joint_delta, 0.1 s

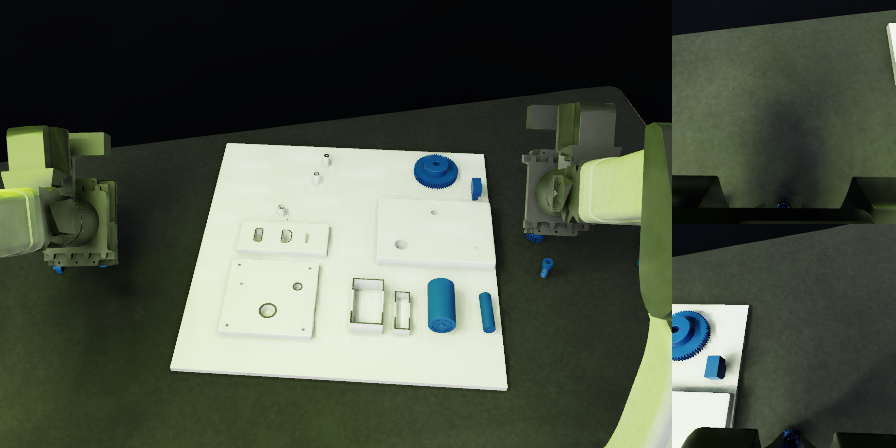R joints -15 104 54 4 0 0, 414 -357 27, 68 -17 -71, -25 -97 0, 12. L joints -4 116 71 -6 3 4, 474 205 19, 64 -11 -76, -17 -99 0, 31. Camera -131 12 717, 65 -12 -75, -19 -98 0

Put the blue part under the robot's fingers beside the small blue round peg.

R500500500500500500521 L500500500500500500501
